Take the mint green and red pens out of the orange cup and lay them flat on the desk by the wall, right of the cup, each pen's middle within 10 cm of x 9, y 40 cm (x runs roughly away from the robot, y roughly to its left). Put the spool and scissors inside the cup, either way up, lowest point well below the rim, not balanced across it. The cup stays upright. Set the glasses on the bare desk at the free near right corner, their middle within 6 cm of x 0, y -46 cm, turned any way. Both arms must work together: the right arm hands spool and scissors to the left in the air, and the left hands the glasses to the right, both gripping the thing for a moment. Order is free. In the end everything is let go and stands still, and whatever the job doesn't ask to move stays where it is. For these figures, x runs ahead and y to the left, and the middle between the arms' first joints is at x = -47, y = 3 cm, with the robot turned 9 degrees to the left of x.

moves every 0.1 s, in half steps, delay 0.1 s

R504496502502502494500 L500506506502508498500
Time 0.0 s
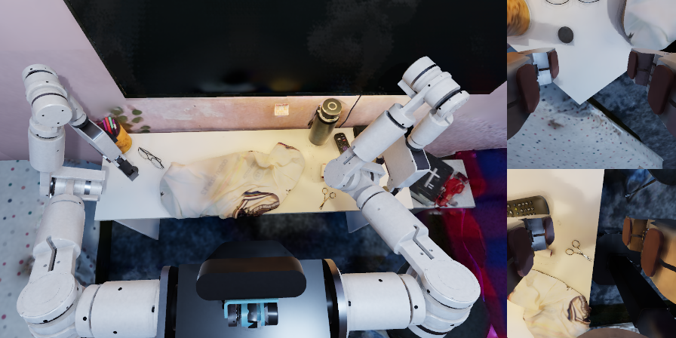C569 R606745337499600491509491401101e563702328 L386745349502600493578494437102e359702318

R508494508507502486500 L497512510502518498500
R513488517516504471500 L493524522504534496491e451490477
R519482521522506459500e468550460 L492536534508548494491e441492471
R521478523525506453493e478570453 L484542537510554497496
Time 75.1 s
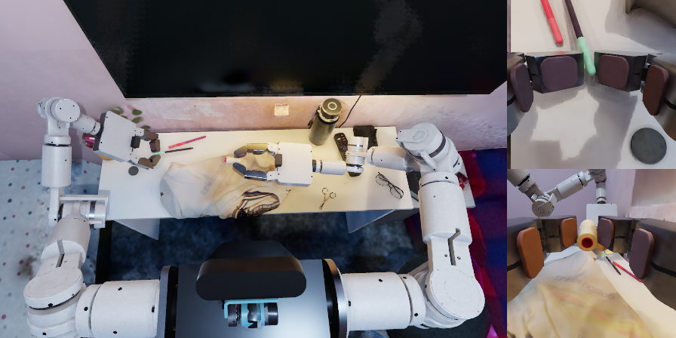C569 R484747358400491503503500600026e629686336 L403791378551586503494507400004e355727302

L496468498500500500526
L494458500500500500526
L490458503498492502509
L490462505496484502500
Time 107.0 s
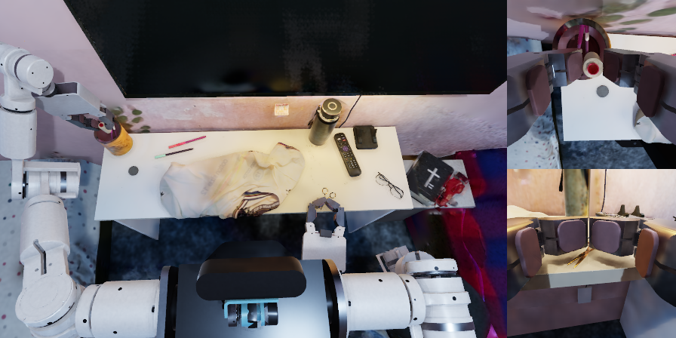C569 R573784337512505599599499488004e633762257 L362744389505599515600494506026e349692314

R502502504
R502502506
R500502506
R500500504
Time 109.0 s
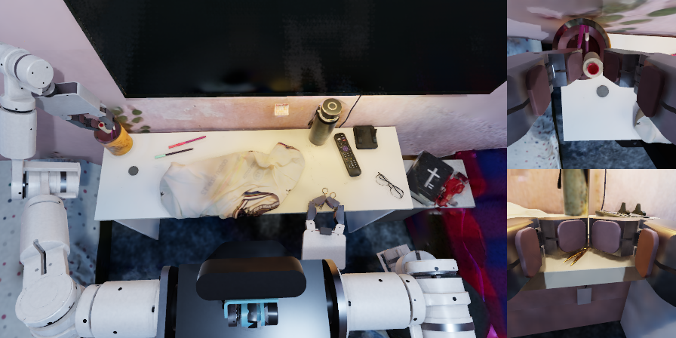C569 R574786339513505599599499487004e634761258 L362744389505599515600494506026e348692314

R500498500
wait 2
R500502500 L494514502
R500506500 L490528503
R498504498500494500500 L486548503
R496502494500488500500 L482562505
R499502488500480500500 L486562501
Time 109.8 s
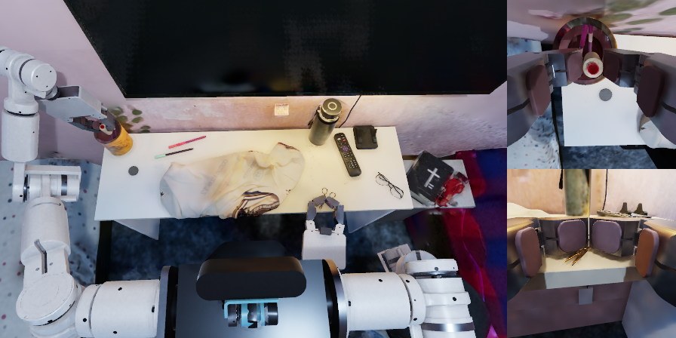C569 R573786339509504600600500491004e637760259 L360753390505599515600494506026e347696312

R497500486500474500500 L494554500
R499500484500474498500 L498544500
R499502484500474498500 L498536500
R497502484500474498500 L498518500500500502514
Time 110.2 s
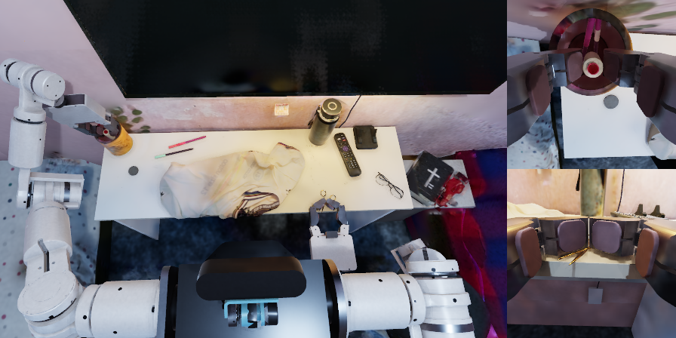C569 R571786335487504599599500513004e651752264 L359762390505599515600494506030e346702310

R499502486500474498500 L498506500500500502514
R499500486500472500500
R499500484500472500500
R501502486500478498500
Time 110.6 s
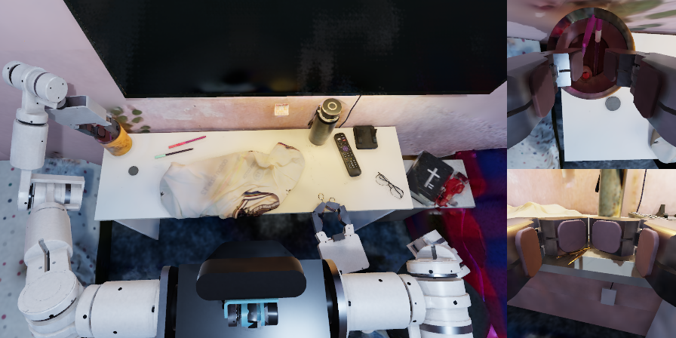C569 R570786332470504595595501530004e660745270 L359763390504599515600495506040e346703309

R500502492500484498500
R500500496500492498500 L500494500500500500506
L500488500500500500506
R500488500 L504474498e511490511
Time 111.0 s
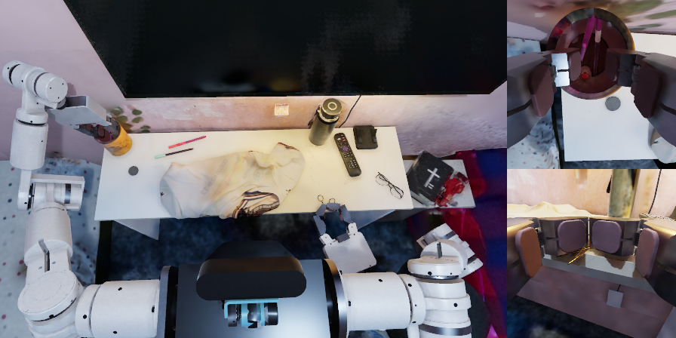C569 R570786331463504593593499537004e665740273 L358761390504599515600495506044e347702310

R500474498 L506464496e513486515
R501476480500512506500 L520444493500500496500
R502486464499522512500 L529428488500500492500
R497496438497530524500 L555440477501502480500
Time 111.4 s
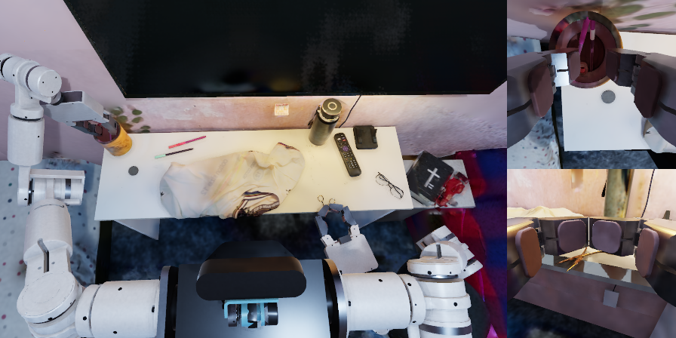C569 R572782326473503596596505527004e659746265 L364750387509598515599490506045e349699312

R502496424494538530500 L578458466499502472500
R498502432492526544519 L599466455498502464500
R497506450493514558519 L611466450498502456505
R500508462497510558520 L605472453502508458506
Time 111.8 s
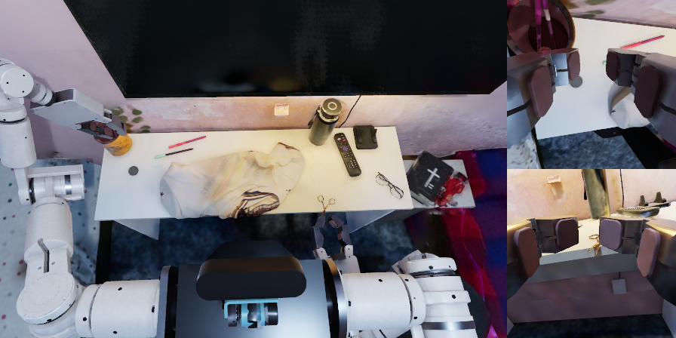C569 R572782314489502599591540509030e647756251 L385742378536592514593463504049e350703312

R500510468497508558513e474512457 L594476459508512464500
R499514482497506560500e480508467 L576486468517522473500
R500518494497506560500 L557496475527532477500
R498516498499506558500 L545504482533538482500
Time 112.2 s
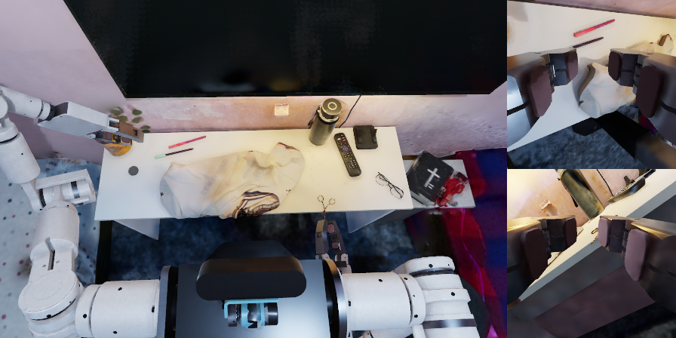C569 R572785311493500600564576505035e642759245 L399739371556581517582447479050e352715307

R500516498499506558505 L537506488539540486505
R500518500499506560500 L535508488539542488506
R498518500499506560500 L535508486539542488500
R498516500499506556508 L535508488539542488500
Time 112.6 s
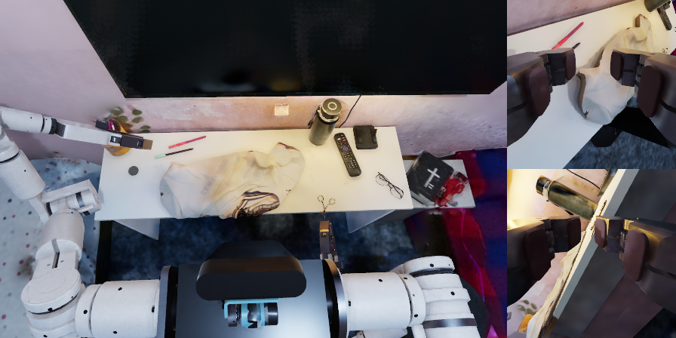C569 R573789311498499600524597502037e637760243 L407740369569570520564454439057e354725301

R500514500499506552500 L535508488539542488500e521538483
R500510500498504536500 L537506488539540486500e523532489
R498506500499502522509 L539506490539540486505
R500502500499500512500 L537506490539542486506
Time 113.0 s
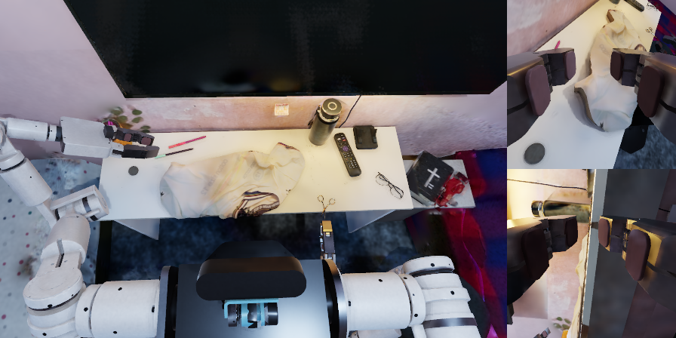C569 R573790311501499600501600501032e634761241 L414741367579559516541470414060e357730299

L537506488539542488500
L535506490535540488500
L533506490533538488500
R500500500500500500506 L522502493522526491500
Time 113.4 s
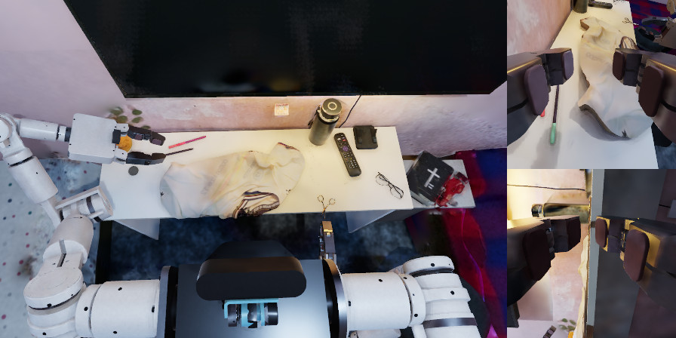C569 R573790311501499600500600501038e634761241 L422743365588548505508495400063e359731299

L514500497514516497500
L506500498508508498500
R500500500500500500507
hold
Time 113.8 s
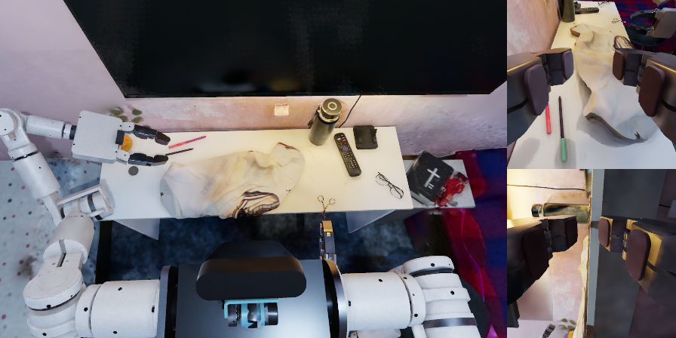C569 R573790311501499600500600501034e634761241 L423743364588547502503500400063e359731300

hold
R500500500500500500508
hold
hold
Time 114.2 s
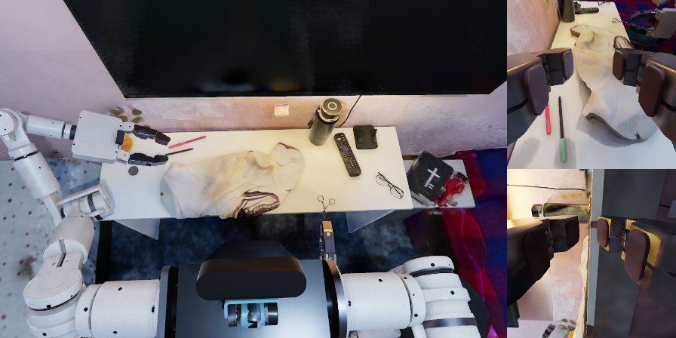C569 R573790311501499600500600501033e634761241 L423743364588547502503500400063e359731300

R500500500500500500507
hold
hold
R500500500500500500505
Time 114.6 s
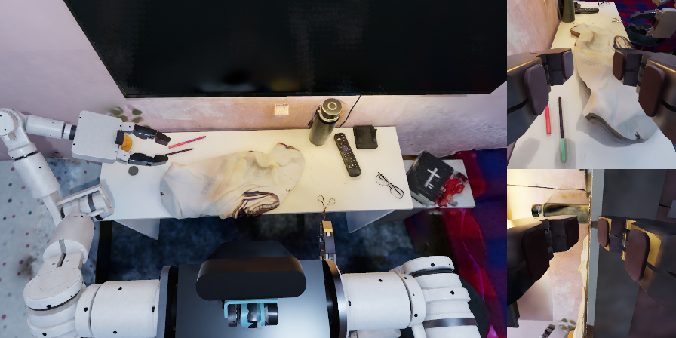C569 R573790311501499600500600501036e634761241 L423743364588547502503500400063e359731300

hold
hold
hold
hold
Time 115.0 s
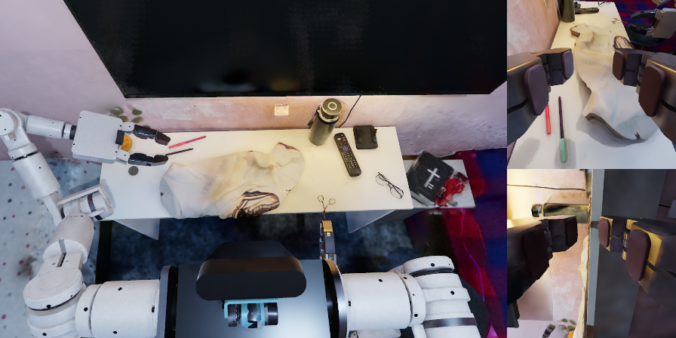C569 R573790311501499600500600501034e634761241 L423743364588547502503500400063e359731300

R500500500500500500507
hold
hold
R500500500500500500506
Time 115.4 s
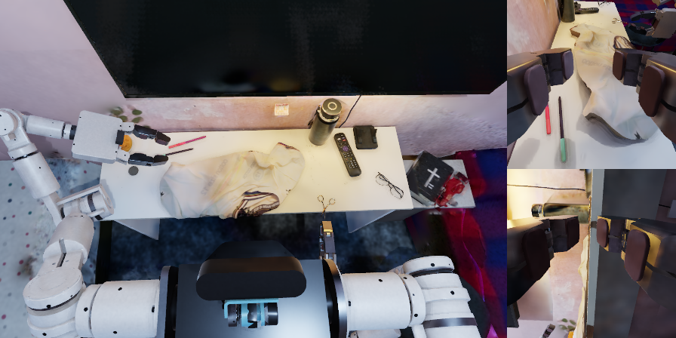C569 R573790311501499600500600501034e634761241 L423743364588547502503500400063e359731300

hold
R500500500500500500506
hold
hold
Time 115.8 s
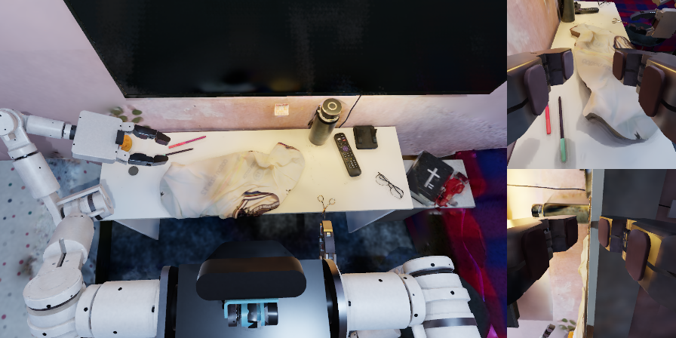C569 R573790311501499600500600501030e634761241 L423743364588547502503500400063e359731300

R500500500500500500507
hold
hold
R500500500500500500509
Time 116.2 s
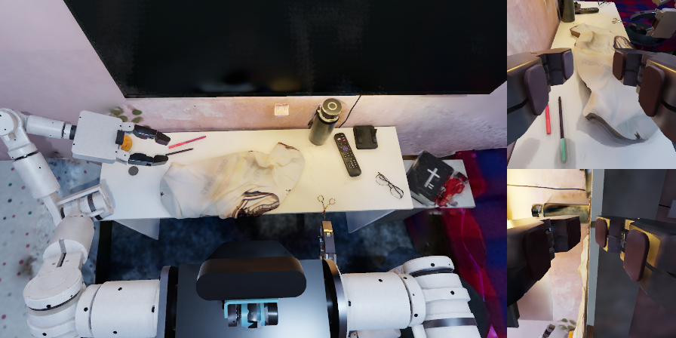C569 R573790311501499600500600501039e634761241 L423743364588547502503500400063e359731300

hold
hold
R500500500500500500505
hold
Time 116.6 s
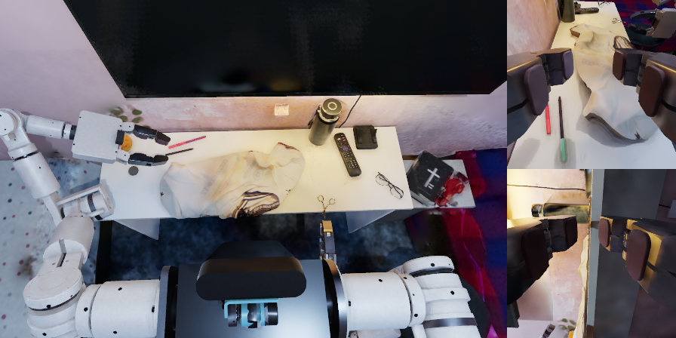C569 R573790311501499600500600501035e634761241 L423743364588547502503500400063e359731300

hold
hold
hold
R500500500500500500507
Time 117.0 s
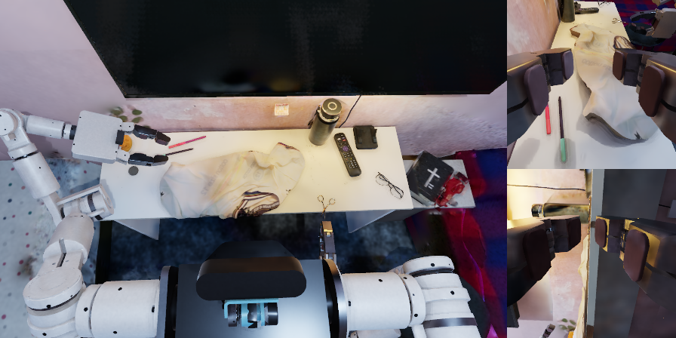C569 R573790311501499600500600501038e634761241 L423743364588547502503500400063e359731300

hold
hold
R500500500500500500508
hold
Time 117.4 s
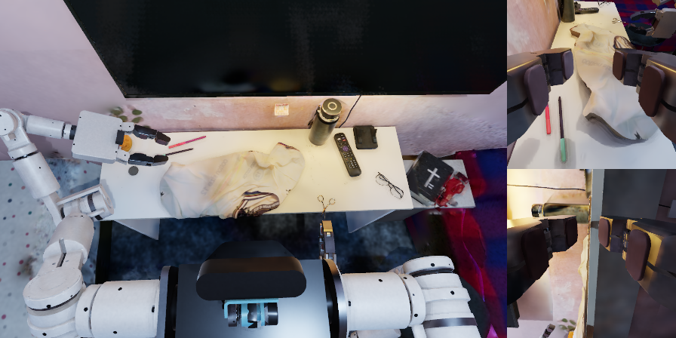C569 R573790311501499600500600501033e634761241 L423743364588547502503500400063e359731300

hold
R500500500500500500508
hold
hold
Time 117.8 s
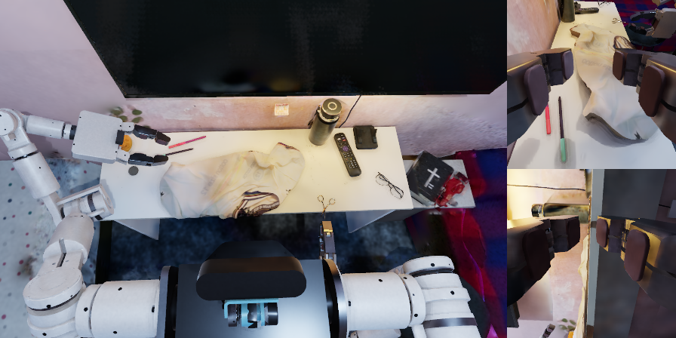C569 R573790311501499600500600501038e634761241 L423743364588547502503500400063e359731300

hold
hold
R500500500500500500506
hold
